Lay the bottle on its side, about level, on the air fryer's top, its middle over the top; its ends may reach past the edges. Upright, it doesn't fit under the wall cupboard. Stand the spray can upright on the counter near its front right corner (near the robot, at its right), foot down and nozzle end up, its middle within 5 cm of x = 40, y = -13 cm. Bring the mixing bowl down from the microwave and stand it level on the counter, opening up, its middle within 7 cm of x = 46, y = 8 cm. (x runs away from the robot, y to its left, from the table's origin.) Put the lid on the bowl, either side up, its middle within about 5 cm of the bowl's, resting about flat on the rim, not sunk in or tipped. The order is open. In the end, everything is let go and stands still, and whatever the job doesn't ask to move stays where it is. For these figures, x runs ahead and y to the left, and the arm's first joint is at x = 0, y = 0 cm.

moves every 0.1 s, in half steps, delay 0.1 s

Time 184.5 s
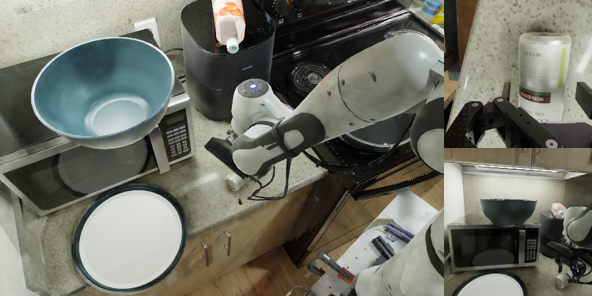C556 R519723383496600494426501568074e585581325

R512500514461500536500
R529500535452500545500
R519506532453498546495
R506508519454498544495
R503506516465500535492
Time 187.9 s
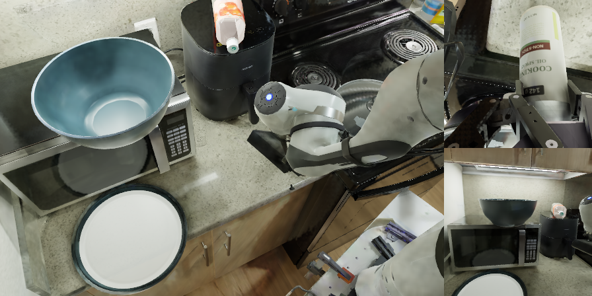C556 R565699398547579540434501575049e601574307

R532514511525500476490
R508540507511500491490
R498540506
R498526508
R495510503
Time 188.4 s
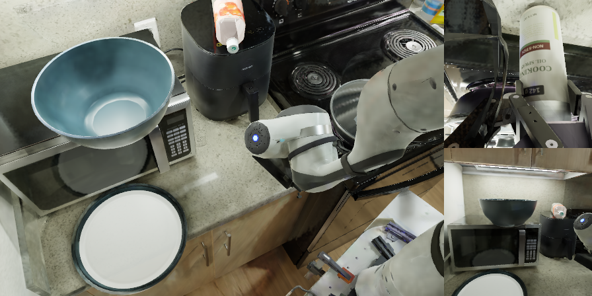C556 R570705399555568548434500575049e596575312

R497504501
R498504499
R498504499
R498504499
R498504499
R498504499
R498504499
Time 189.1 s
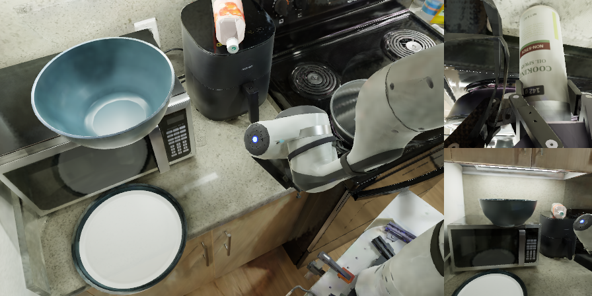C556 R570705400555568548434500575049e596575312

R498504499499500502527
R498504499499500502528
R498504499499500502528
R500500500500500500521
R499496502500500500512
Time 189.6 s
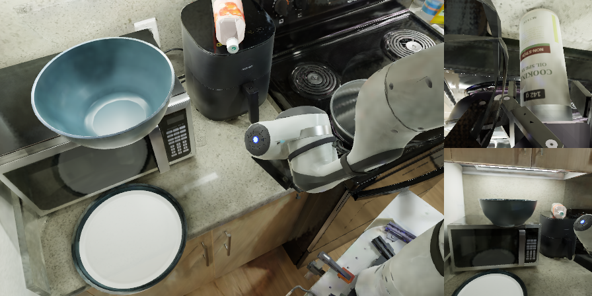C556 R569706399555568548434500575075e596575313

hold
hold
hold
hold
R475480475
R449460452
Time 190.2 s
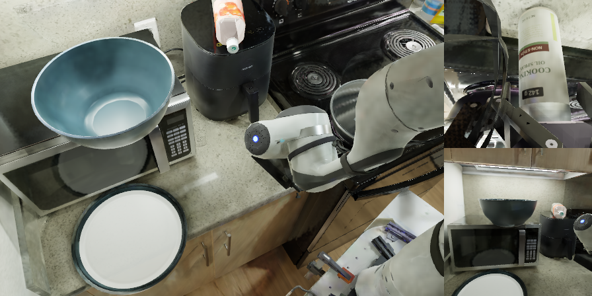C556 R566704397554569548434500575076e598575309

R423440439496490499500
R421442445489480501500
R414442453480466504500
R406438454475456505500
R402434451475452505500
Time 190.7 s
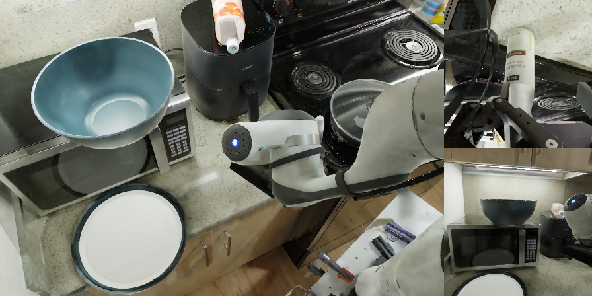C556 R542687383538577552415507551076e603574298

R404436452475454505500
R402438453475454505500
R401436455475454505500
R402438453475454505500
R404438454473454504500
